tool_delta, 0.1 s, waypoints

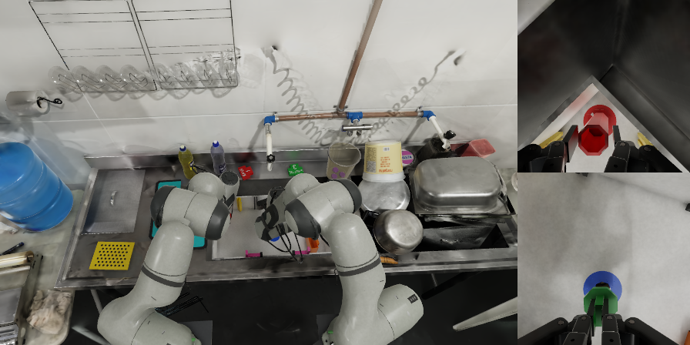R 74 1391 609, 0 100 0, 92 0 38, 10. L -172 1357 715, -17 97 15, 67 0 75, 44. Camera 1250, 0 83 56, 100 0 0

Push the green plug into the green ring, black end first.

R499501497500500500490 L500500498500500501502
